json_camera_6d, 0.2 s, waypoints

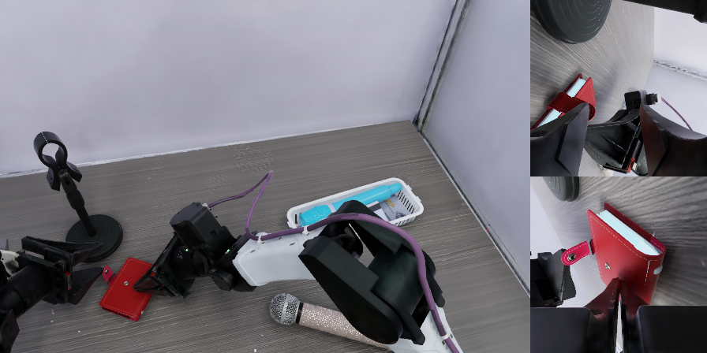R -221 192 793, -76 21 61, 55 70 45, 0. L -304 145 774, 30 -34 89, 13 -91 -39, 50. Camera 741, 1 -68 -73
{"right": {"position": [-0.221, 0.192, 0.793], "rotation": [0.336, -0.679, 0.652, 0.552, 0.703, 0.448], "gripper": 0.000}, "left": {"position": [-0.304, 0.145, 0.774], "rotation": [-0.944, -0.237, 0.230, 0.133, -0.910, -0.392], "gripper": 0.050}}

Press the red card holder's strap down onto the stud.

{"right": {"position": [-0.209, 0.215, 0.809], "rotation": [0.348, -0.671, 0.655, 0.608, 0.693, 0.387], "gripper": 0.000}, "left": {"position": [-0.285, 0.151, 0.771], "rotation": [-0.945, -0.236, 0.226, 0.135, -0.912, -0.387], "gripper": 0.050}}
